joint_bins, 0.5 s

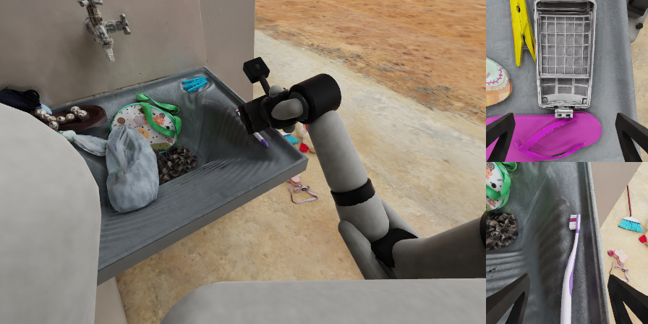R joints -10 0 -28 -129 3 83 2, 568 28 70, 72 34 -61, 49 -87 10, 68. L joints -55 132 -72 -103 24 -29 -65, 185 516 109, 10 -23 -97, -93 -36 -1, 89. Torso joints 703. Base. Camera 65 59 420, 69 0 -72, -1 -100 -1

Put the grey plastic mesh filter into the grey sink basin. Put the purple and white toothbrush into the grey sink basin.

116 109 126 171 119 132 137 103 140 120 123 103 92 167 166 252 128 128 128 128
